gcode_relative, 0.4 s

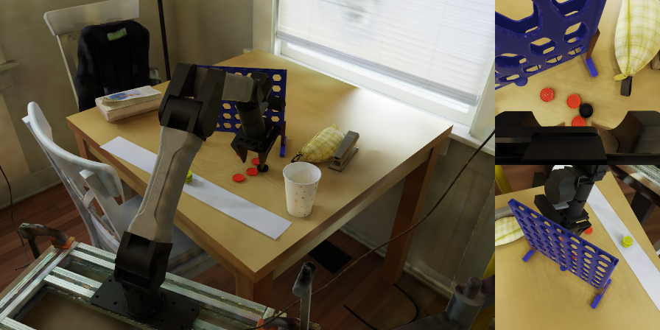R 505 -21 33, 38 -5 -92, -15 -99 -1, 53. Camera -405 -364 726, 75 30 -59, 37 -93 0

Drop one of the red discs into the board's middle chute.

G91 G1 X0.5 Y-0.2 Z-0.6 A0.0 B-0.2 C0.0 S52.9
